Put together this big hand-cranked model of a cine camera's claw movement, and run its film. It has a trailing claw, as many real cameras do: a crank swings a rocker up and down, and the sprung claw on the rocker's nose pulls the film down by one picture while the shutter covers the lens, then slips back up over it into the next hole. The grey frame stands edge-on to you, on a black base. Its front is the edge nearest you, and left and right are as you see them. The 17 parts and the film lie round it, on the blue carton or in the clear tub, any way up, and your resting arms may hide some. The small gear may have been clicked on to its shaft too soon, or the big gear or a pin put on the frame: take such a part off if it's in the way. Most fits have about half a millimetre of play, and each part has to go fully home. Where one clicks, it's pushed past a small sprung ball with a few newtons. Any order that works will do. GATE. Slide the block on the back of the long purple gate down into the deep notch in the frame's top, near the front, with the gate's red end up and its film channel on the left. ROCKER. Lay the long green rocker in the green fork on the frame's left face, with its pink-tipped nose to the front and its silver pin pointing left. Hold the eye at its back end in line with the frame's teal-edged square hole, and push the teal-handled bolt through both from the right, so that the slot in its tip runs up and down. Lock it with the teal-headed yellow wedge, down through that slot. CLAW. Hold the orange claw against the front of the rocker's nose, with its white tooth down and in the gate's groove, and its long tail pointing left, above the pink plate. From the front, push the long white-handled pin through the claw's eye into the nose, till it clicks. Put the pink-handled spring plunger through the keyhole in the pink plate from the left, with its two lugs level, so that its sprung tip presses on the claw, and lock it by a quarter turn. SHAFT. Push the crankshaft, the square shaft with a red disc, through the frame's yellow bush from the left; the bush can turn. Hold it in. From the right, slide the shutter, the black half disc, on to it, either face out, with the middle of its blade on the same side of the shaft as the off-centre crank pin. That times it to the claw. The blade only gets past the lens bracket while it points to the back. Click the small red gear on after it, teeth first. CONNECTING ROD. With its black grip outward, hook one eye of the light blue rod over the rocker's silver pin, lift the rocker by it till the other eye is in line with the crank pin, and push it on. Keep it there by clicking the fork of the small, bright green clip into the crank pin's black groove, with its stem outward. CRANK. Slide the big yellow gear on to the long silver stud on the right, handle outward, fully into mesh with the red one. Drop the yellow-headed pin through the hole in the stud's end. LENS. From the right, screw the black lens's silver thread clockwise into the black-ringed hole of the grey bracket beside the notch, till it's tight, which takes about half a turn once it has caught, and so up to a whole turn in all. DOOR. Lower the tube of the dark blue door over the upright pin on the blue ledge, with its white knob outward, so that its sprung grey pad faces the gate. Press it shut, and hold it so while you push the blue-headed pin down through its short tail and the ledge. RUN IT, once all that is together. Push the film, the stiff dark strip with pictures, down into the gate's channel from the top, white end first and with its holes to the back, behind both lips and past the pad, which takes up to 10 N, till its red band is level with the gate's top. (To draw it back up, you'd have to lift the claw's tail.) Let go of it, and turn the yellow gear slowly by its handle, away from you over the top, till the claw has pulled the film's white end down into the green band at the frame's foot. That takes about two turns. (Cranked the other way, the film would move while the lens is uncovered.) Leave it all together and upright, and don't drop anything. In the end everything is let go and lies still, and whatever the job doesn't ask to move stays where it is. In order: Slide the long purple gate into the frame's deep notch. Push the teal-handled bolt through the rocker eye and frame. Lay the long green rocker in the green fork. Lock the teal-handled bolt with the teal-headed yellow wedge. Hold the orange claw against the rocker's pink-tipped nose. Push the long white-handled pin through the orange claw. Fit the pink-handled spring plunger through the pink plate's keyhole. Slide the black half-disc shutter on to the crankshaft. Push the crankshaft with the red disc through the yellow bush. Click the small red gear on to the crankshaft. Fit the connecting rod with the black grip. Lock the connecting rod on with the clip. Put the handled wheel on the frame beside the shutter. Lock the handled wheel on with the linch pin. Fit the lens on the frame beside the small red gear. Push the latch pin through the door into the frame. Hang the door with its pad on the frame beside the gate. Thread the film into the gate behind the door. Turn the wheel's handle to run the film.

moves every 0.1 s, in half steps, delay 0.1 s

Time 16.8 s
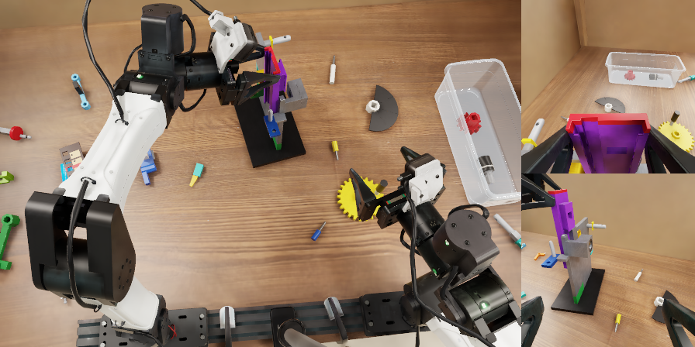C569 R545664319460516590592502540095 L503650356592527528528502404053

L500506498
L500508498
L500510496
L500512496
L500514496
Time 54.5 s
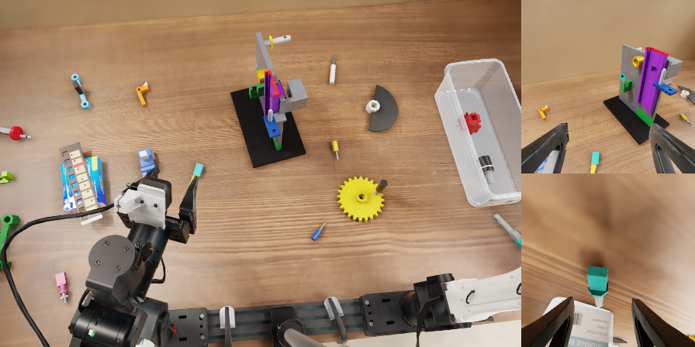C569 R635711291482590541418509443046 L465660312527515595596499473064

R508496502
R504498502
hold
hold
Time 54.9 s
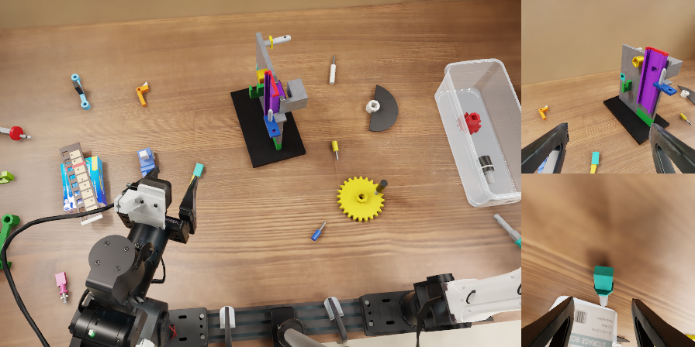C569 R636711291483589542418510444046 L465660312527515595596499473064

hold
hold
R498516508498500502500
R495530514
R491536518496500506500
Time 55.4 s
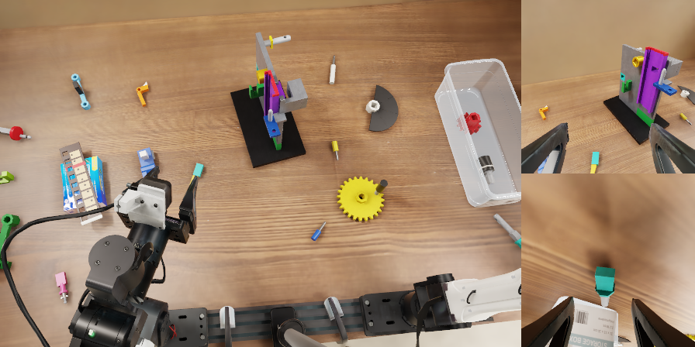C569 R638712291484589542417511445046 L465660312527515595596499473064

R479536517496500508500
R473536515495500510500
R472534509496500508500
R472528507496498508500
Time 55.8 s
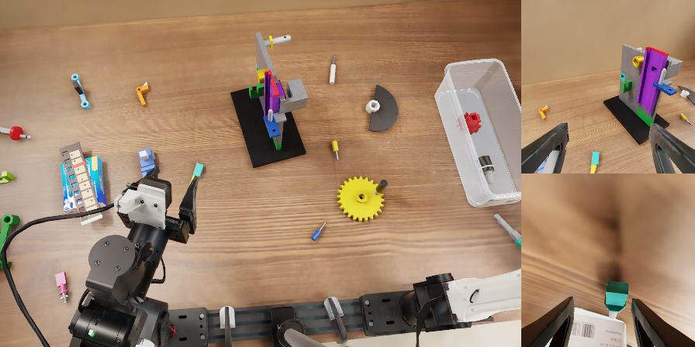C569 R638716294484590542417511446046 L465660312527515595596499473064

R472526507498498508500
R474526507498498506500
R472530509498498506500
R470528508498496508500
